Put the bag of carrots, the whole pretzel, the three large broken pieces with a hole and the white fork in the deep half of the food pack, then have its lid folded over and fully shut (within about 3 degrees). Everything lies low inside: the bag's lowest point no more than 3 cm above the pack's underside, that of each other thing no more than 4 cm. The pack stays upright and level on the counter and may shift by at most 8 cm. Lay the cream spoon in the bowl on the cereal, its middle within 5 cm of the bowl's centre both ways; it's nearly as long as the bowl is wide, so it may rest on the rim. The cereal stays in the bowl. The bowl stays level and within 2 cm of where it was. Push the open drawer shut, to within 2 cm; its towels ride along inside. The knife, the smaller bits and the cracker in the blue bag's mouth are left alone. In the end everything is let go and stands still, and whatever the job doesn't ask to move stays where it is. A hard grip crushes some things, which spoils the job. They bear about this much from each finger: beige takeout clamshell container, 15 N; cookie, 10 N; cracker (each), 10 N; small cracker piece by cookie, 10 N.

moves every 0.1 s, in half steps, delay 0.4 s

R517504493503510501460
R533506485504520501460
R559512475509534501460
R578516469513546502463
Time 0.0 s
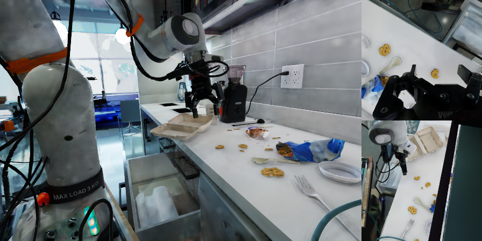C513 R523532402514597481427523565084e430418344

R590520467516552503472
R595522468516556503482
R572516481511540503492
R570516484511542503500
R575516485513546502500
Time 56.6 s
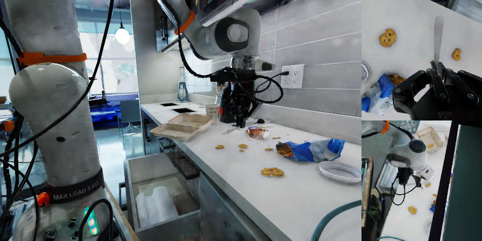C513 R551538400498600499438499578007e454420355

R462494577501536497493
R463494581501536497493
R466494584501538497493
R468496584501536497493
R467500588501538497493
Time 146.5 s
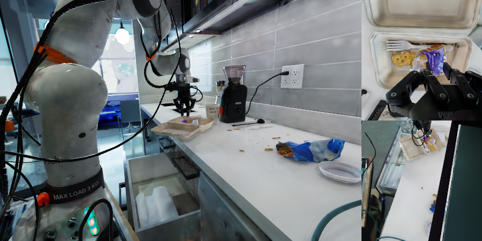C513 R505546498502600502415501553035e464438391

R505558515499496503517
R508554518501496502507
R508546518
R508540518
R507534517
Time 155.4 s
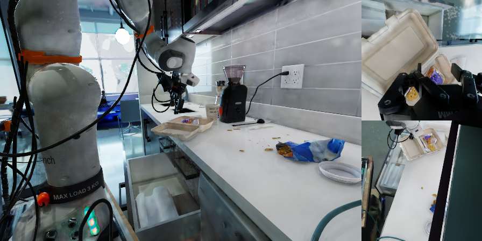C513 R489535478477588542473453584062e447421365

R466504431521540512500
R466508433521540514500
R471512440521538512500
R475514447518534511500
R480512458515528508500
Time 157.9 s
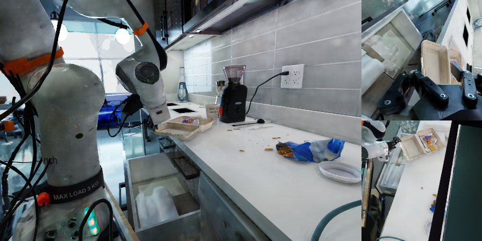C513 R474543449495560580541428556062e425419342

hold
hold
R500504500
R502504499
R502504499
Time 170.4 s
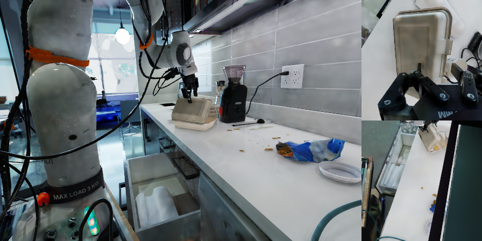C513 R518525498518591538552459575062e458426374

R500534519468500519460
R496530514465500524460
R491530518467498527460
R486524521476496522460
R483524524481494521470
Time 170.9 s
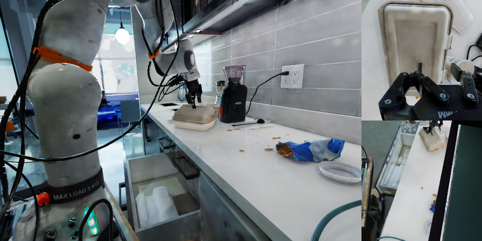C513 R523534503520594527555466577055e465433383

R478522524485494519480
R477520520490494516490
R477518520495494512500
R476514518499492509500
R476514516501492508500
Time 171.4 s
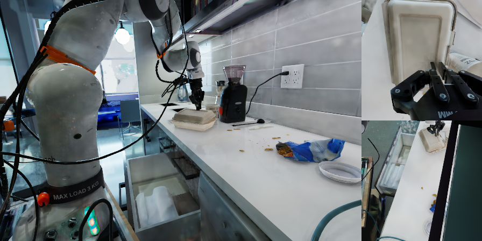C513 R525539501510599508559488580006e470440390

R475514514502494508500
R476510512502494506500
R477506514502494506500
R477504514502494506500
R477504514502494506500
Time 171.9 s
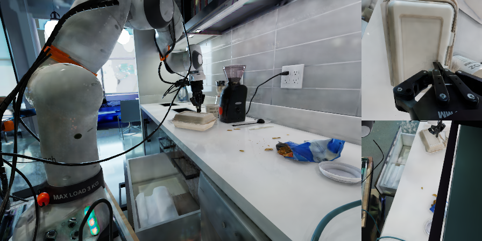C513 R525542502507600504559493580000e472444394

R477504514502494506500
R477504514502494506500
R480504510502494506500
R487504506
R492504502
hold
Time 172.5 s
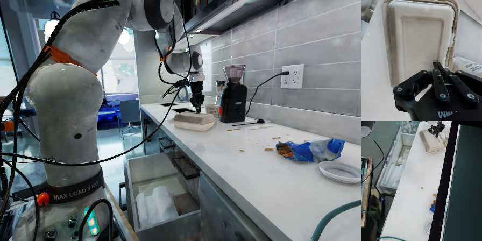C513 R524543503505600504559493581000e473444394

hold
hold
hold
hold
R492476494500492500500
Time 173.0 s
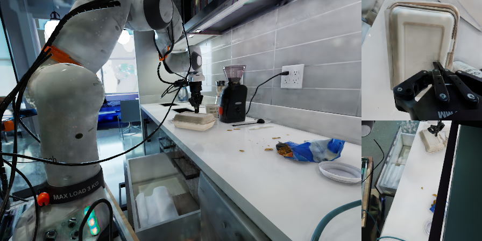C513 R522543504503600505557494582000e472444395

R484450488498482501500
R466440465497472499500
R453432444497466499500
R449434430497468499500
R444452411497468499500
R442470397497470497500
R440484389497470497500
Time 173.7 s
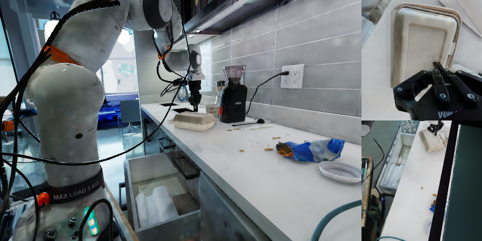C513 R520541504502600505549495587000e471443394

R454488408501476496500
R455488410501476496500
R451488406503474495500
R446490402503472495500
R457488417502478493500
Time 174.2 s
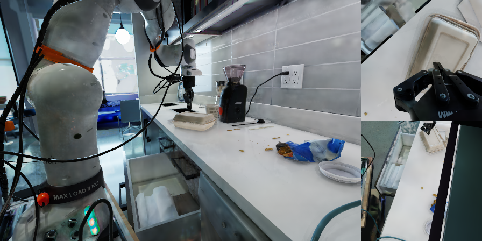C513 R510537493499600503531498595000e465434386

R456488413502478493500
R453488410502476493500
R448490403502472493500
R461490418502478493500
R460490414501476491500
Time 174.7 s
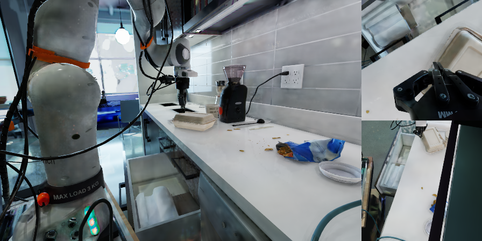C513 R501538480498600501516499599000e458427377

R458492413502474493500
R451494406502472493500
R462492420503478491500
R462496420503476491500
R457500417503472491500
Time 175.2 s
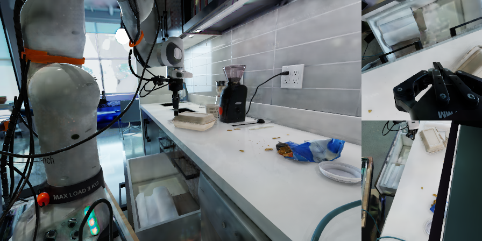C513 R492539468497600500500500600000e450422369

R449508411501468491500
R460504427503476491500
R457514432503478491500
R454524435503478491500
R449536432501476491500
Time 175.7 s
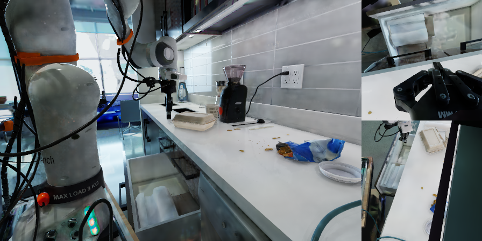C513 R483541456496600499484500599000e441419361

R464526446503482491500
R465536456503488491500
R465544463503494491500
R459558463503496491500
R468548470503498491500
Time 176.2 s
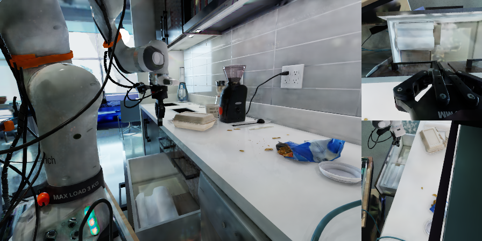C513 R474547446496600498470500595000e434418355

R468556479504500492500
R467564487502502493500
R464574493503502495500
R469566495
R476562497
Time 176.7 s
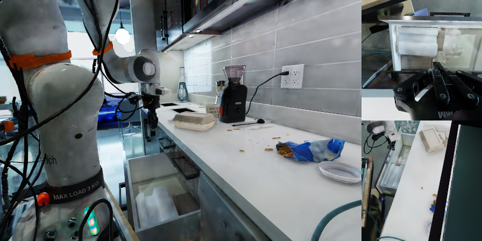C513 R466556440497600498465501594000e433419354

R480552498500500494500
R485546499502500493500
R487538500502500493500
R489532499502498493500
R494526500502498493500
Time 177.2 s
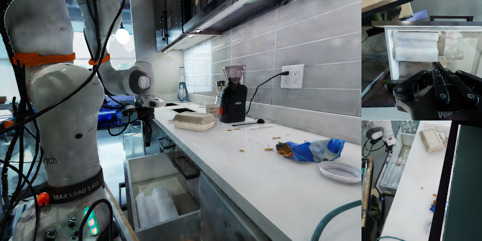C513 R460568438497600499466500594000e437419361

R496520499503498495500
R496518499
R496516499503500495500
R496516499502500493500
R498512501503500495500
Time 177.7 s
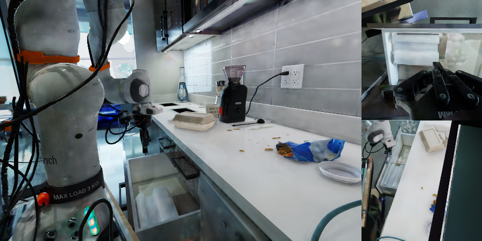C513 R457575438497600498466501594000e442421367

R502508499503498495500
R504502501505498494500
R507498502505498494500
R507496502505500494500
R506496500503500495500
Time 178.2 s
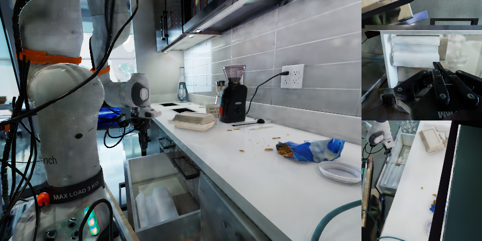C513 R455578438497600498467501594000e444422369

R504498499
hold
hold
hold
hold
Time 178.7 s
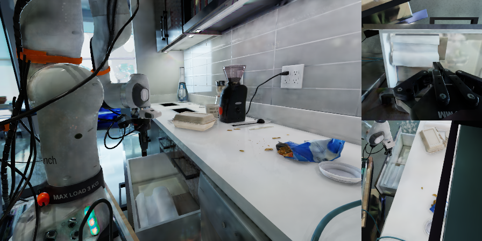C513 R455579438498600499467501594000e445422370

R502496499
R502496499
R502496499
R502496499
R502496499
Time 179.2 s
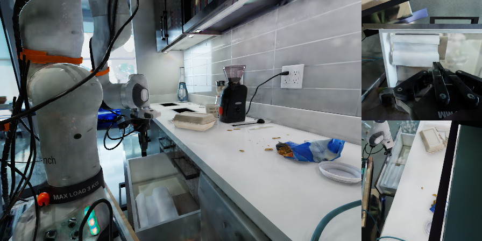C513 R455579438499600499466500594000e445422370

hold
hold
hold
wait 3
R476518497
R452534494
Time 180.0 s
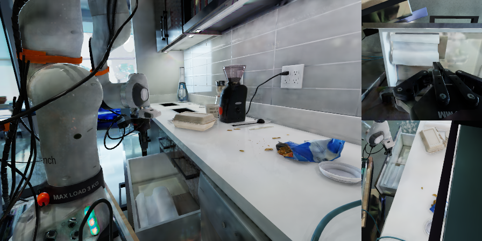C513 R456578438500600500466500594000e445422370

R429550493
R413564496
R409572497
R435558502
R437560501500502506500
R436564503
R428570506
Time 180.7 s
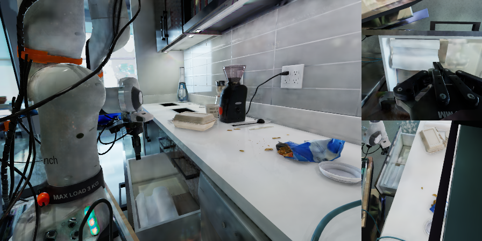C513 R447583436502600499465501594000e445423373

R439562507
R444572507
R450582507
R458580507
R464594505
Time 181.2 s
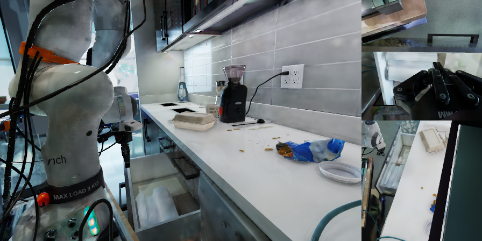C513 R434591435501600500466500594000e446427383

R472606505
R485588507
R495598506
R502606508
R509588508
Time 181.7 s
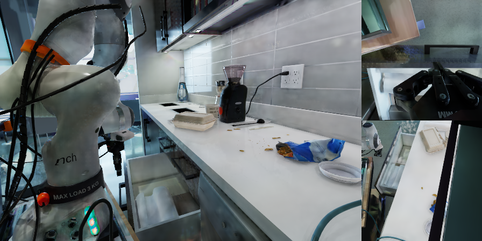C513 R425601434499600500466500594000e440435395

R513586507
R516582510501500496500
R530566516502500493500
R540552519503500491500
R547540523503500489500
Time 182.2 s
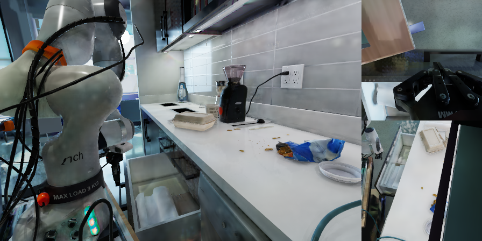C513 R422614434499600499466500594000e431446407

R552530525505500488500
R566528529505500484500
R578530534506498479500
R602532545508500472500
R624534555509500468500
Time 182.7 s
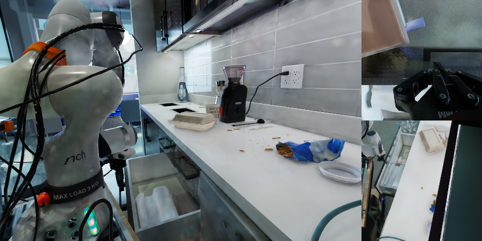C513 R426621437502600500466500594000e426453413

R617532551508500472500
R627532556509498470500
R631532557509496470500
R612528548509496474500
R612528550510494472500
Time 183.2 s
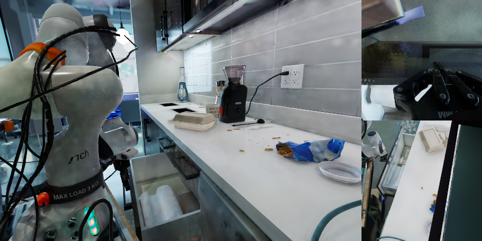C513 R433623440510599504467500594000e419457413

R613528552509494470500
R594524544509494474500
R599526546508494472500
R604524551508492472500
R614524554509492470500
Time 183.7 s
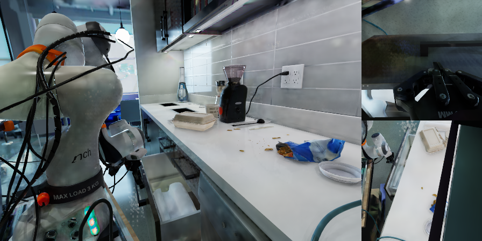C513 R448625447523597508469500595000e412463415

R624524559511492467500
R631522561509492463500
R631520561509492463500
R609516553507492470500
R597512547506490473500
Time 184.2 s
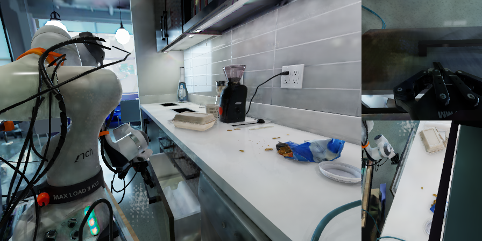C513 R460628453534593511469500595000e405473417

R583510543505490477500
R570508536505490482500
R561506533503490484500
R553504529502490487500
R550502526501490489500
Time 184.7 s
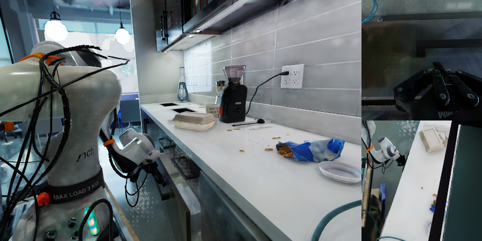C513 R475631459546588515470500595000e401484418

R548502525501492491500
R548502525501492491500
R552502525501492491500
R554502525501492491500
R552500524501492491500
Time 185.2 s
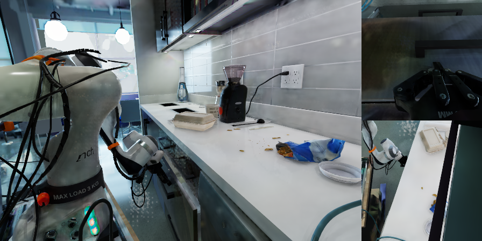C513 R480632462550585516469500595000e401489419

R549500522501492491500
R544500520499492492500
R540500519499492492500
R535500518499492492500
R533500517499492492500
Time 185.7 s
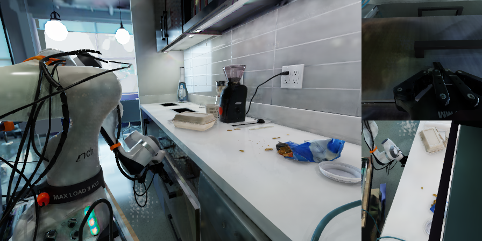C513 R483632463550585517469499595000e402490420

R532500515502492493500
R527500512502494493500
R520498510501496496500
R513498508
R504498505
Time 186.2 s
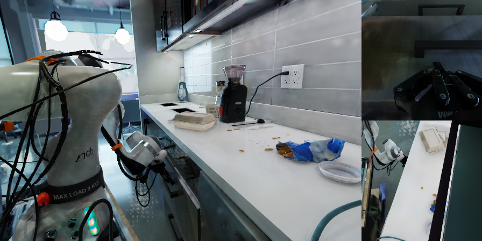C513 R485632464551584517468500595000e403491420

hold
R492500496
R492502494
R492502494
R492502494
